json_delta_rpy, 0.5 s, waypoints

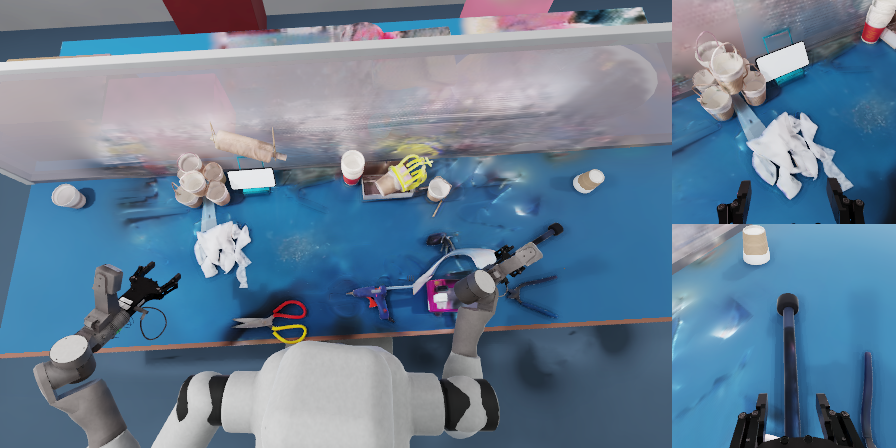R 342 -548 75, 44 -72 -53, -85 -52 0, 46. L 259 446 254, 74 -30 -60, -38 -92 -1, 70. Camera 137 -17 1119, 28 2 -96, 1 -100 -2

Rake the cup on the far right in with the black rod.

{"right": {"position": {"x": 1.8, "y": -8.8, "z": -27.8}, "rotation": {"roll": -0.1, "pitch": 0.4, "yaw": 0.5}, "grip": 0.59}}
